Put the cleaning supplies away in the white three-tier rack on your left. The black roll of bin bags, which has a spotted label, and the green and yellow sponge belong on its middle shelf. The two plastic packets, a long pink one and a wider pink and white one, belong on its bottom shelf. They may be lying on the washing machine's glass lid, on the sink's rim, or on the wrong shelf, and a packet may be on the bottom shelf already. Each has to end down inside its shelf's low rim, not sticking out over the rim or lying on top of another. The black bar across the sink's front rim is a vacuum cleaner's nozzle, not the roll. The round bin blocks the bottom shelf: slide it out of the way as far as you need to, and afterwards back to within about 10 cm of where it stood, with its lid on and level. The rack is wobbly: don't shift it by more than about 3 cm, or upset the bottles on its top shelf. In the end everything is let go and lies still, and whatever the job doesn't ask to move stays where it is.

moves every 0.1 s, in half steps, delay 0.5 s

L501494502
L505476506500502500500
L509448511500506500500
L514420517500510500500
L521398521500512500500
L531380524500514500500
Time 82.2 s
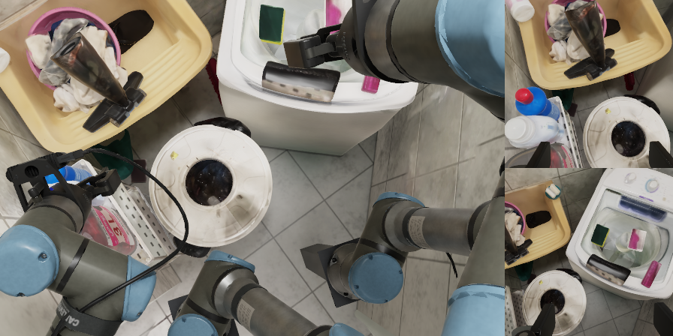C580 R524616312489588545596498528088 L420689279485587546595500532087

L539368524500514500500
L545360524500516500500
L552360521500518500500
L558362517500520500500
L565366513500520500500
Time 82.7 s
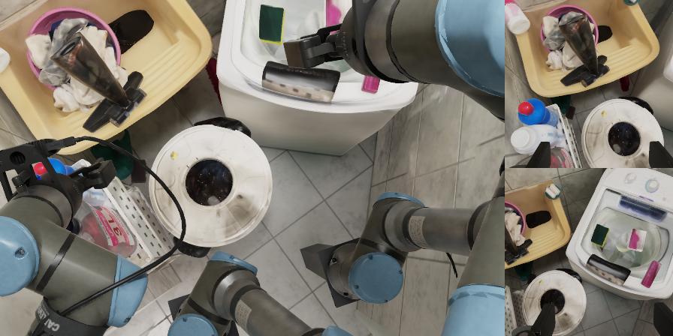C580 R524616312489588545596498528088 L423674282487587547597500526087

L567374505500518500500
L568388501500516500500
L566402496500516500500
L562416495500516500500
L555430491500514500500
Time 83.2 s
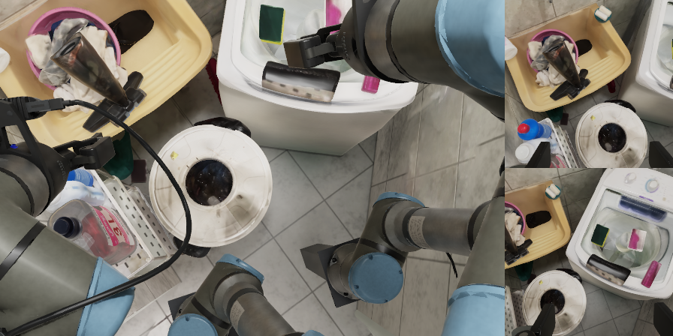C580 R524616312489588545596498528088 L436639287494587549599500511087

L546448491500510500500
L536462492500508500500
L524478497
L511490499
hold
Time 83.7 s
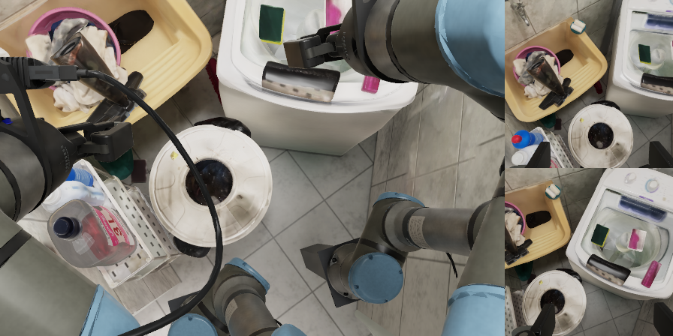C580 R524616312489588545596498528088 L450617286500587549600501499087

hold
hold
hold
R487510502498498499500
R454538509493492494500
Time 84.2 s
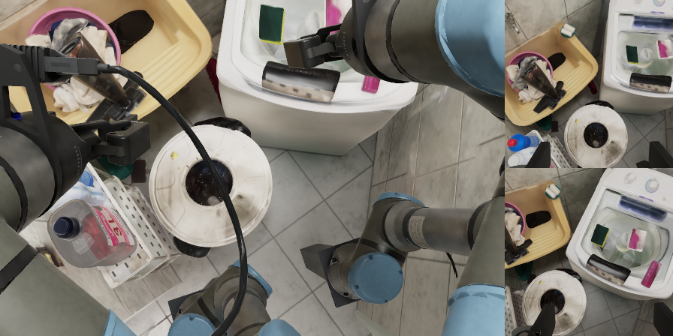C580 R524616312489588545596498528088 L455612285502587549600501495087

R410582517488484490500
R369630522482478484500
R346674522476472483500
R339712517473468480500
R350742508470466481500
R370758495468466482500
R396758484467468484500
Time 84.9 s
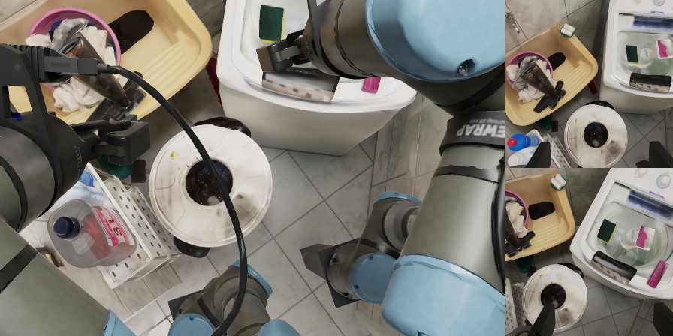C580 R514625314490591540594496534088 L455612285502587549600501495087

R426742474470470487500
R452710471474476488500
R473662471479482492500
R485602479487488496500
R495546490494494498500
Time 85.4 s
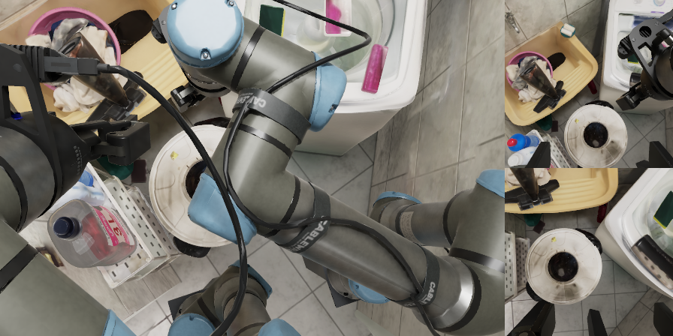C580 R481675316496599517582493557088 L455612285502587549600501495087

R499512498
hold
hold
hold
R492508500
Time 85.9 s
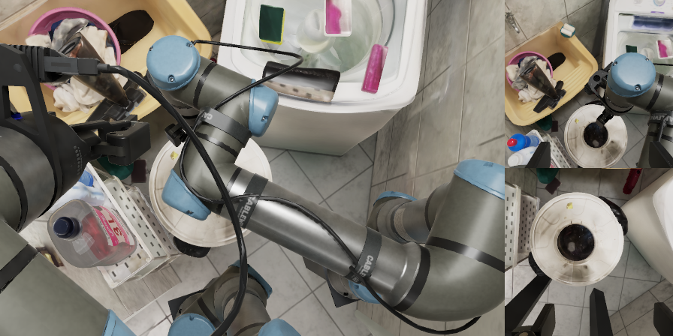C580 R472715310502600500571499570088 L455612285502587549600501495087

R468536503499494502500
R436576506498486501500
R404622507497478503500
R385660502495474503500
R376694495494470505500
R379718486493466504500
R389738474494462505500
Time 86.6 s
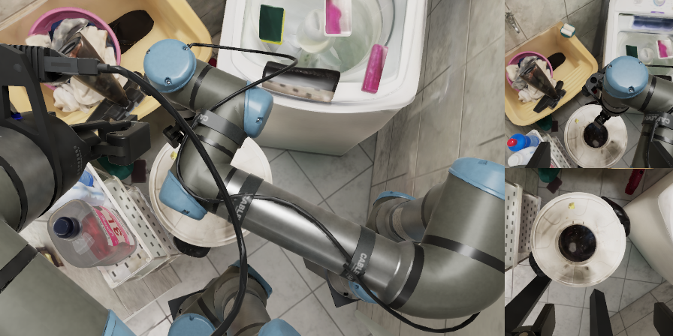C580 R467720311501600499569500572088 L455612285502587549600501495087

R407748462494462505500
R427750452494462505500
R449740446492464506500
R469722441493466504500
R490694443494470505500
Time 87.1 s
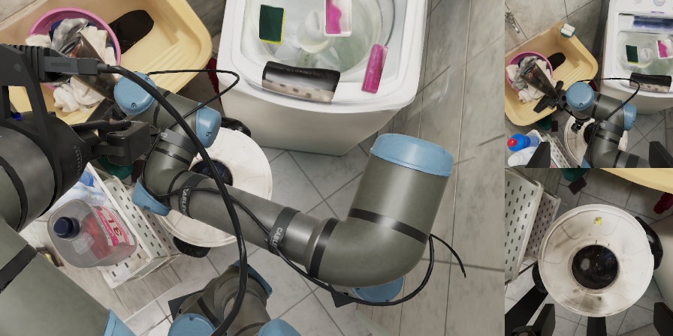C580 R441763309499600495550505587088 L455612285502587549600501495087

R501660448497474503500
R507620460497480503500
R505574474498488501500
R503534488
R501510496
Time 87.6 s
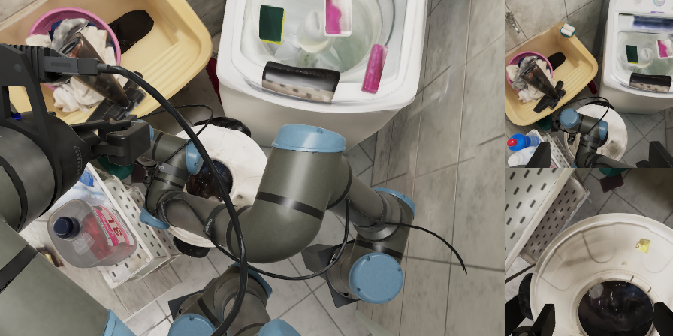C580 R430815298497599490524511597088 L455612285502587549600501495087

hold
hold
hold
R473514507502496509500
R412544522504488528500
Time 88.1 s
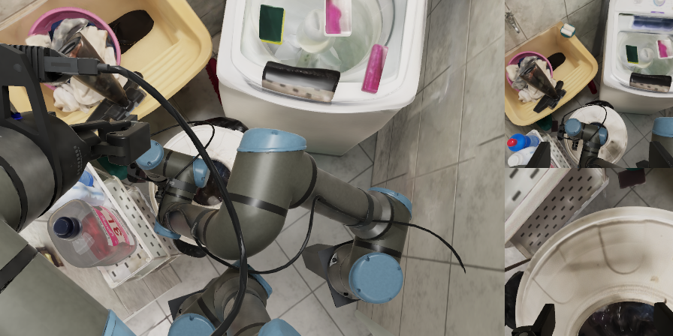C580 R431831292496599488515512598088 L455612285502587549600501495087

R365568536508482544500
R377564535509484542500
R436534519506492523500
R481508507502498507500
R499498502
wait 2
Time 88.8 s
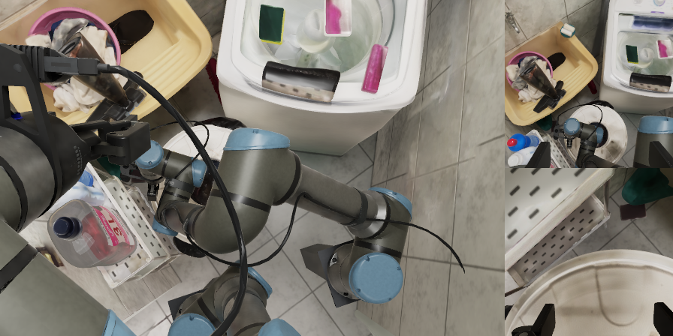C580 R415839296479597490505511599088 L455612285502587549600501495087

R488512507498502501500
R462548524493510502500
R435596546488518505500
R427628558486524506500
R438628555486522506500
R462594539488516505500
R484548518493508502500
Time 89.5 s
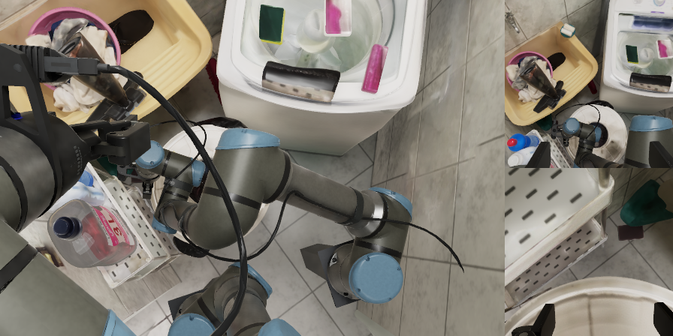C580 R407844299472596490504511599088 L455612285502587549600501495087

R499514504
hold
hold
hold
R504510499
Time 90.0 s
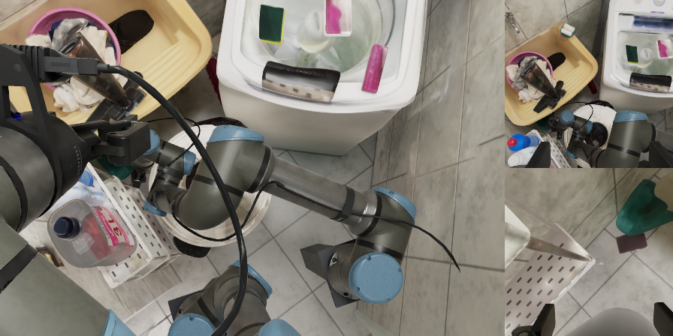C580 R396866309467593486517520597088 L455612285502587549600501495087

R506518500
R511526499
R511526499
R513524498
R515522498
R518514497
R518506497
R518502497
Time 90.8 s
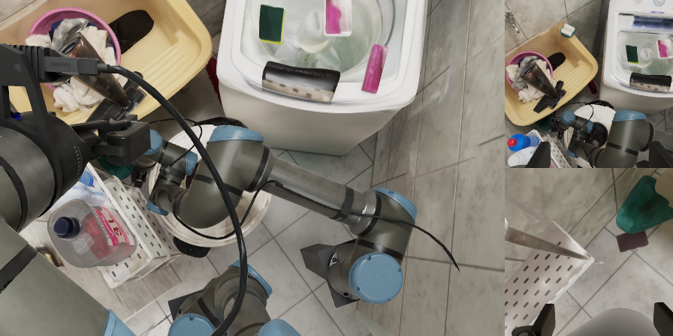C580 R397871309467593486517521596088 L455612285502587549600501495087

R513496500
R510494501
R511494499
R511496499
R513496500
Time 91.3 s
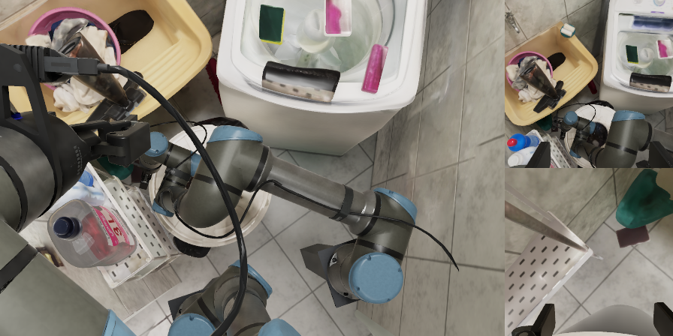C580 R400874308467593486517521596088 L455612285502587549600501495087

R517500499
R518500497
R518500497
R518500497
R517500499
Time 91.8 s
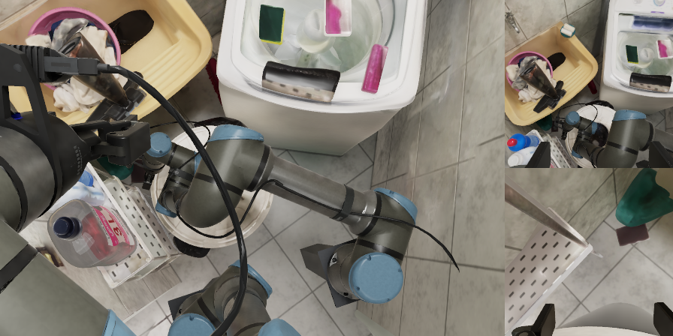C580 R403873307467593486517521596088 L455612285502587549600501495087

R518502497
R518502497
R518502497
R518502497
R518502497
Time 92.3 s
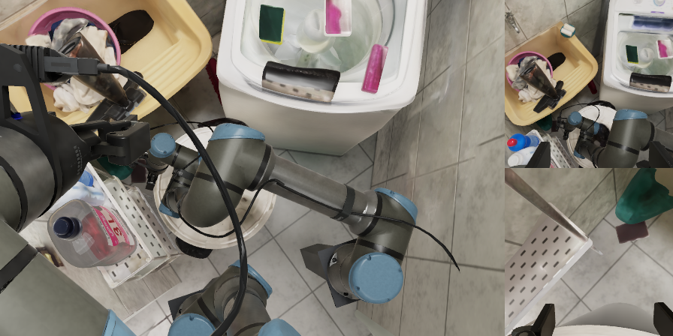C580 R406873307467593486517521596088 L455612285502587549600501495087

R520502497
R520502497
R520502497
R518502497
R518502497
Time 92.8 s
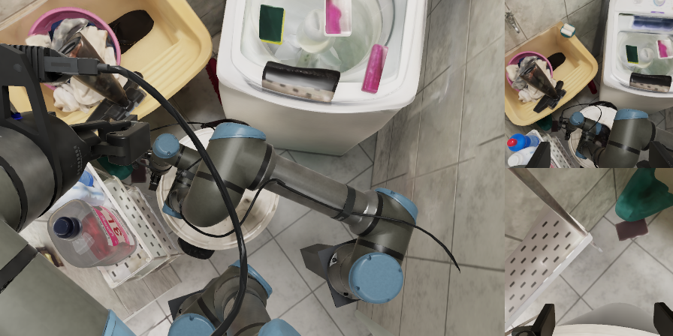C580 R409873306466593486517521596088 L455612285502587549600501495087

R518502497
R520502497
R520502497
R520502497
R518502497
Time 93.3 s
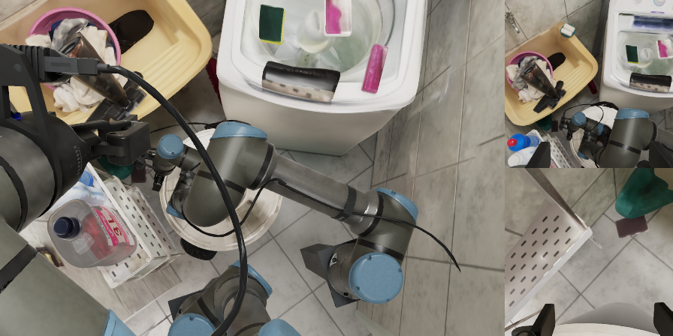C580 R412873306466593486517521596088 L455612285502587549600501495087

R518502497
R520502497
R520502495
R520502495
R518502497
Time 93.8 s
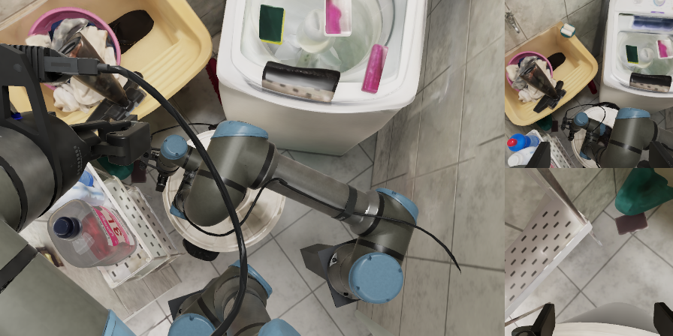C580 R415873305466593486517521596088 L455612285502587549600501495087

R518502497
R520502497
R520502497
R520502497
R518502497
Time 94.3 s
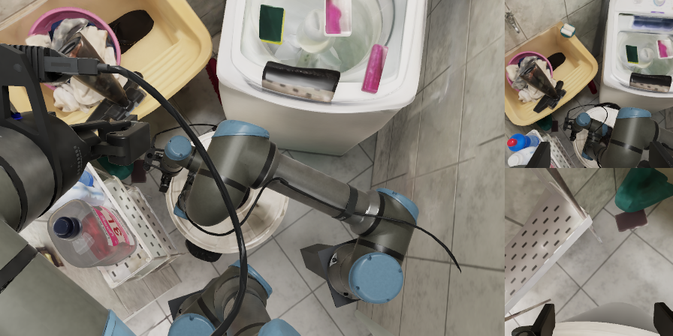C580 R418873305466593486517521596088 L455612285502587549600501495087

R520502497
R520502497
R520502497
R520502497
R520502497
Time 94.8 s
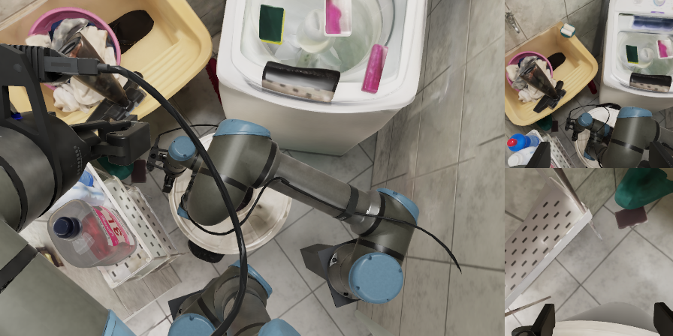C580 R421873304466593486517521596088 L455612285502587549600501495087

R520502497
R520502497
R520502497
R520502497
R520502497
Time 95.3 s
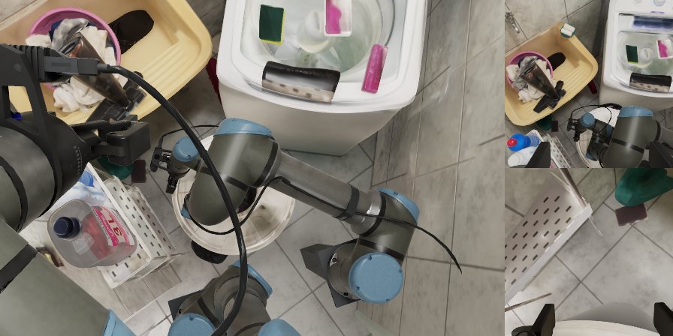C580 R424873304466593486517521596088 L455612285502587549600501495087

R520502497
R520502497
R520502497
R520502497
R520502497
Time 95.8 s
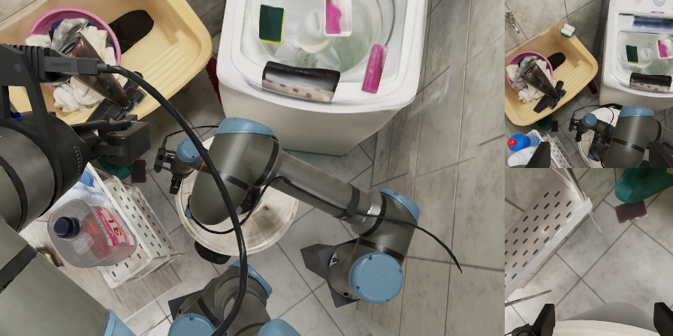C580 R427873303466593486517521596088 L455612285502587549600501495087

R520502497
R520502497
R520502497
R520502497
R519502499
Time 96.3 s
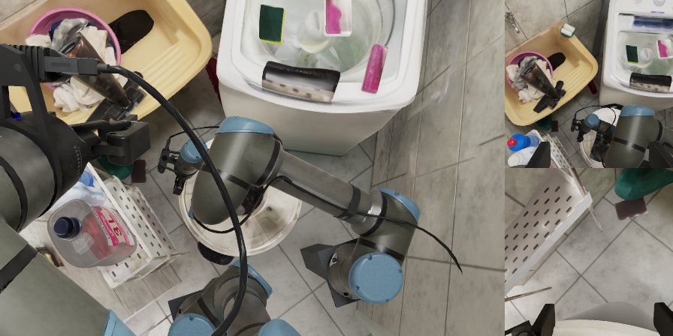C580 R430873303466593486517521596088 L455612285502587549600501495087

R515502500
R513502500
R513502498
R515502498
R515502498
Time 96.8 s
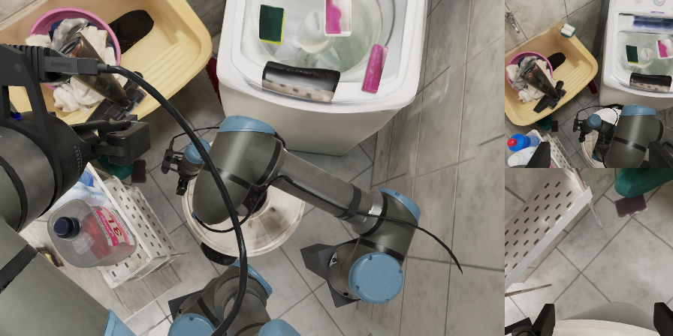C580 R433872302466593486517521596088 L455612285502587549600501495087

R513502500
R513504500
R511504499
R513504500
R513504498
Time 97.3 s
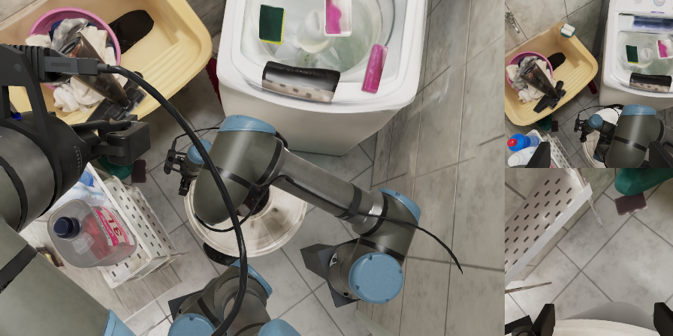C580 R435872302466593486517521596088 L455612285502587549600501495087

R513504498
R513502498
R513502500
R511502499
R508504500
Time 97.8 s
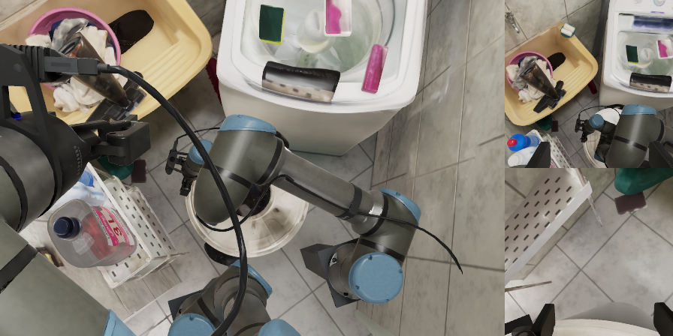C580 R436872302466593486517521596088 L455612285502587549600501495087

R509502498
R511502499
R513504498
R513504500
R511504499
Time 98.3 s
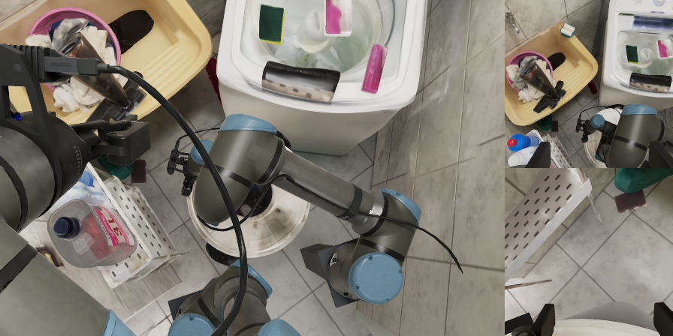C580 R438872301466593486517521596088 L455612285502587549600501495087

R508504500
R506504500
R506504500
R506504500
R506504500
R506504500
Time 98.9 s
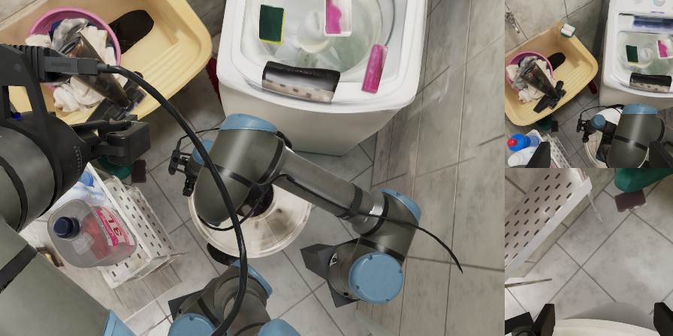C580 R439872301466593486517521596088 L455612285502587549600501495087

R506504500
R506504500
R506504500
R506504500
R506504500
R506504500
R509504498
R511502499
R515502498
R517504499
R518504497
R518504497
R520504497
R520502497
R521502498
R520502495
R520502497
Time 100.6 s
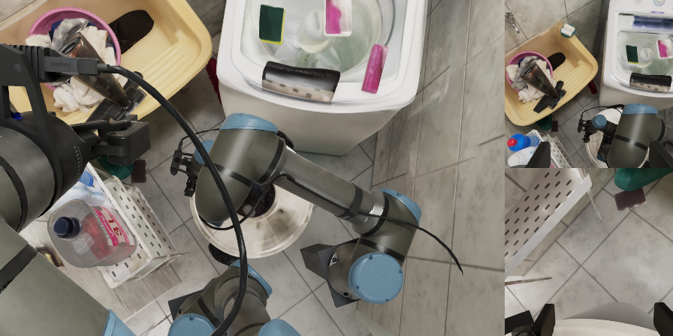C580 R441872301466593486517521596088 L455612285502587549600501495087

R520502497
R520502497
R520502497
R520502497
R521504498
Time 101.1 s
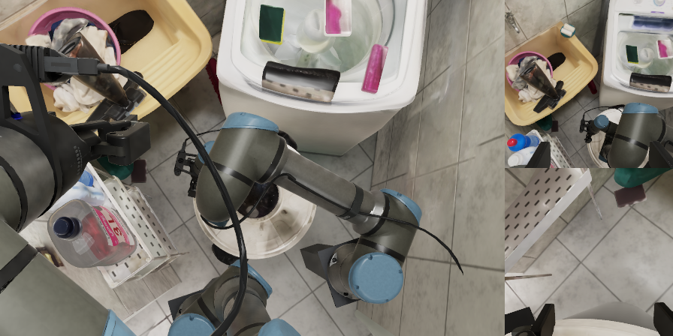C580 R444872300466593486517521596088 L455612285502587549600501495087

R520502497
R520502497
R520502495
R520502497
R520502497
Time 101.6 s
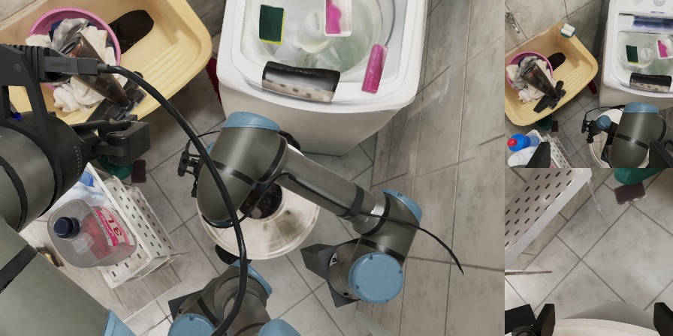C580 R447872300466593486517521596088 L455612285502587549600501495087

R520502497
R520502497
R520502497
R520502497
R520502497
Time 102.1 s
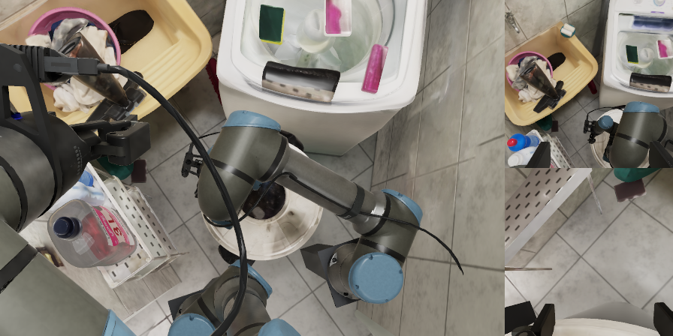C580 R450872299466593486517521596088 L455612285502587549600501495087

R520502497
R520502497
R520502497
R520502497
R520502497
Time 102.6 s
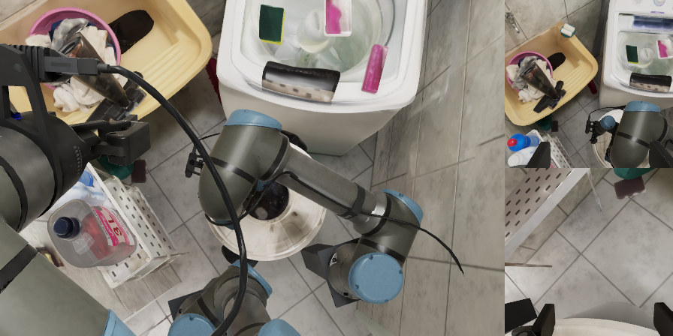C580 R453872299466593486517521596088 L455612285502587549600501495087

R520502495
R522502496
R520502497
R520504497
R520504497
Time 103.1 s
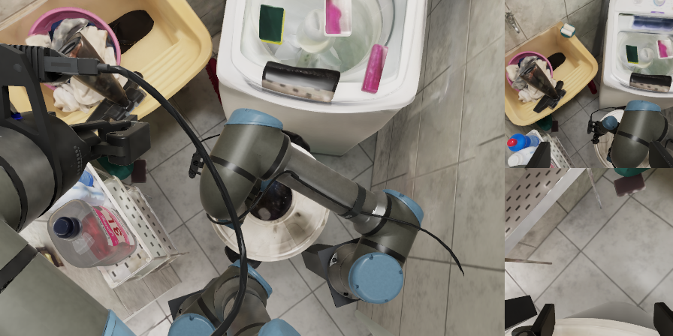C580 R456872298466593486517521596088 L455612285502587549600501495087

R522504496
R522504496
R522504496
R522504496
R522504496
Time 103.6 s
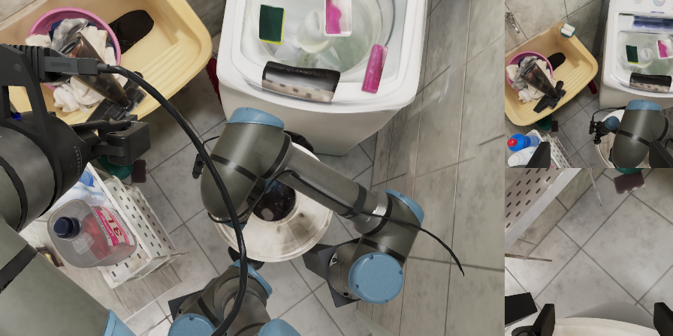C580 R459872298466593486517521596088 L455612285502587549600501495087

R520504495
R520504495
R522506496
R523506494
R523506494
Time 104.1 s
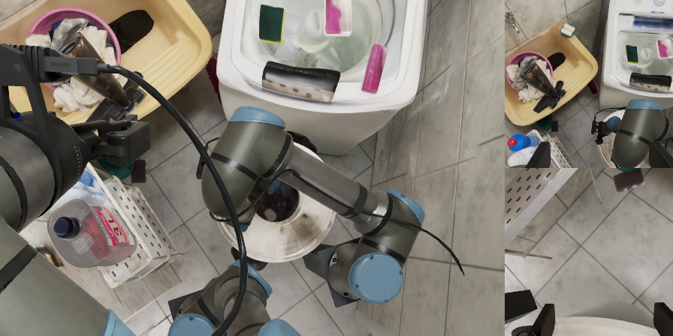C580 R462872297466593486517521596088 L455612285502587549600501495087

R524506495
R524506497
R522506496
R521506494
R509504496
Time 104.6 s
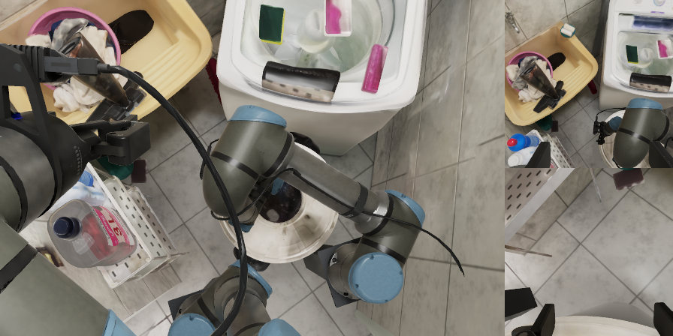C580 R465872297466593486517521596088 L455612285502587549600501495087

R501502498
R494500500
R487494502
R482488503
R478480504
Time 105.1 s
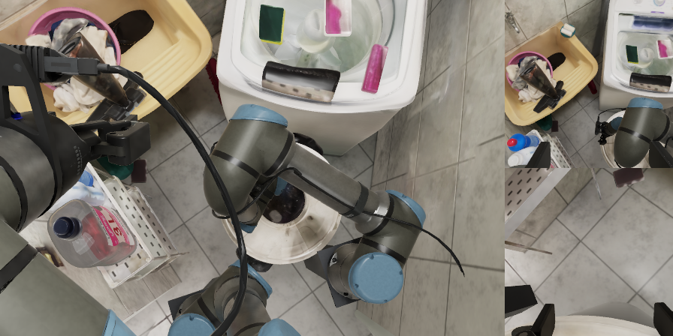C580 R468872296466593486517521596088 L455612285502587549600501495087

R480478505
R482474503
R484474504
R489480501
R494490500
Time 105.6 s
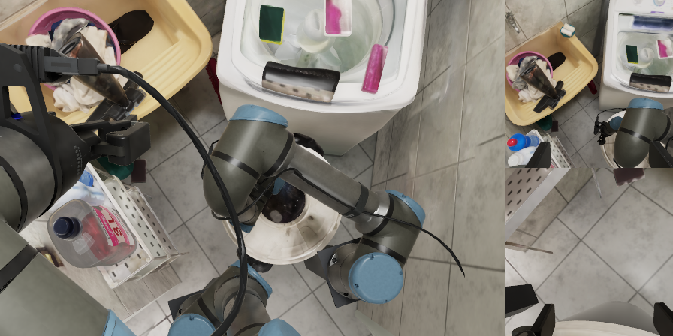C580 R465870296467593485517521596088 L455612285502587549600501495087

R498498499
hold
hold
hold
R496490505
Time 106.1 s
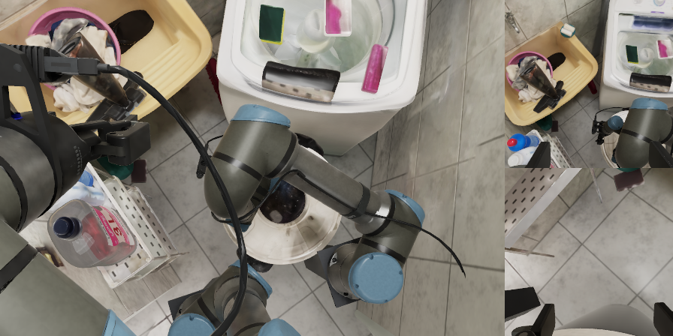C580 R463866297467593485517521596088 L455612285502587549600501495087

R491464516503502503500
R486426533507506506500
R485386552510512509500
R485352564511516512500
R494324571513518514500
R506302573514520517500
R522286573517524520500
R539280566517526520500
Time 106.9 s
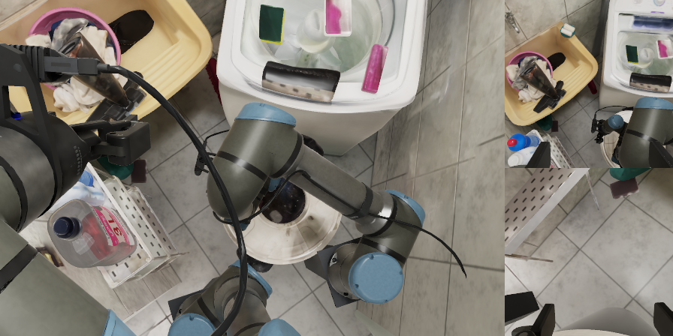C580 R461858301465593489519519596088 L455612285502587549600501495087

R558280559519526520500
R574288547517526520500
R587300536517526520500
R595318524517526520500
R600342515515524519500
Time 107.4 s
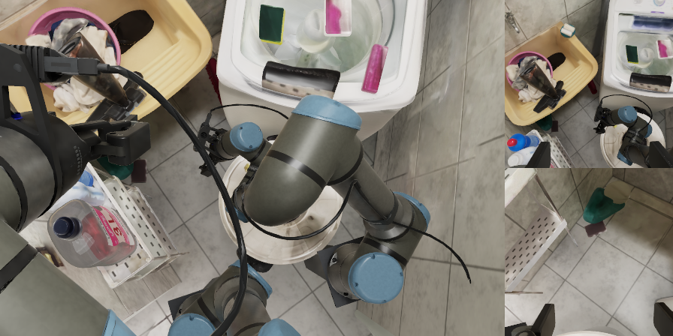C580 R463811318451587508534511594088 L455612285502587549600501495087

R596366505516522517500
R590390499513518514500
R574414495511514512500
R557440496507512510500
R537466496505508506500
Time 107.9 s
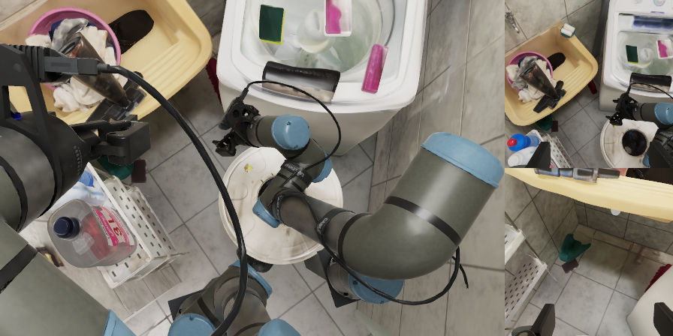C580 R481767325442576530550505586088 L455612285502587549600501495087

R517486499
R506498500
hold
hold
hold
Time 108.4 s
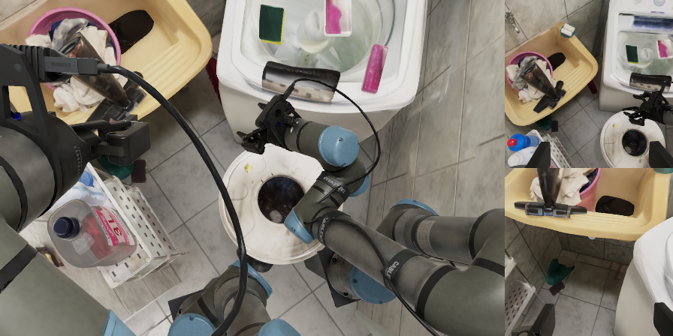C580 R497748325440568542559503580088 L455612285502587549600501495087

R514500537500512500500
R554498635501542498500
R626498753501582496500
R608502702501566496500
R664512723503580497500
R720520731505588497500
R701516704504578499500
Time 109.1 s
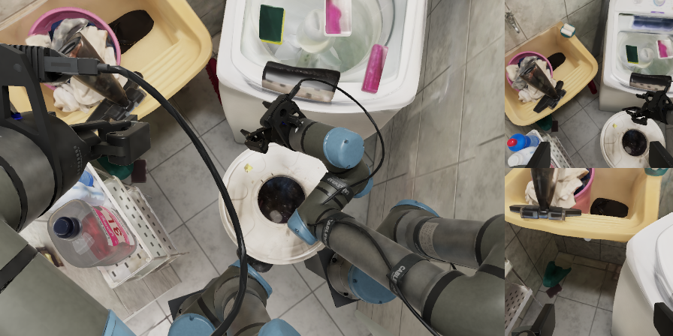C580 R500748332444568547566503575088 L455612285502587549600501495087

R687520644504562499500
R633518587504542499500
R615514577504536499500
R530506517500510500500
hold
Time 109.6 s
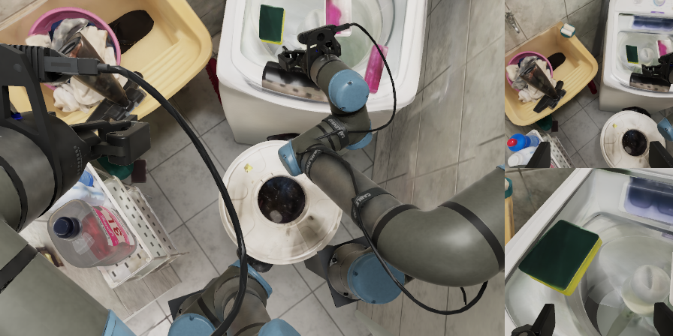C580 R536749382482567572597499524088 L455612285502587549600501495087

hold
hold
hold
R498504508
R500512515
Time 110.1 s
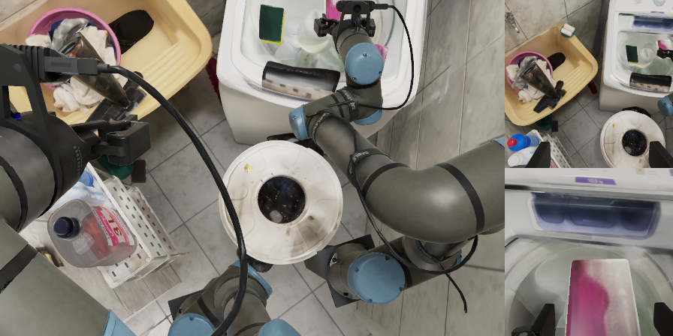C580 R559752398502566575600499499088 L455612285502587549600501495087

R501518519
R503520518
R501518517
R503520520501498498500
R503520520
R503520518
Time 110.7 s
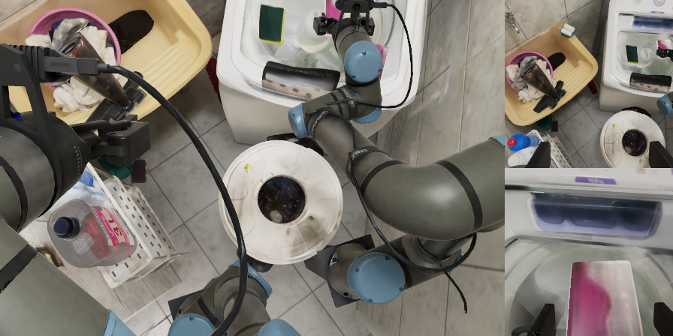C580 R559753400502566575600499499088 L455612285502587549600501495087

R501514511
R501514511
R501514511
R502514513
R502508507498500499460
